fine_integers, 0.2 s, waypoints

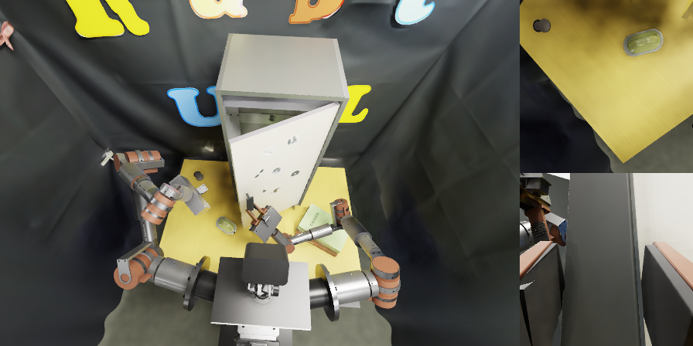R 273 59 485, 40 65 65, 86 -52 -1, 30. L 265 266 589, 36 1 -93, -66 -70 -26, 72. Camera -87 17 1396, 51 2 -86, 6 -100 2
27331,5853,48488,-9154,-4983,-19502,2997,26466,26568,58904,-27188,11367,-4952,7200

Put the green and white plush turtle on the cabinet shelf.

27958,6295,48447,-9396,-5067,-19722,2480,26447,26521,58916,-27196,11366,-4947,7200
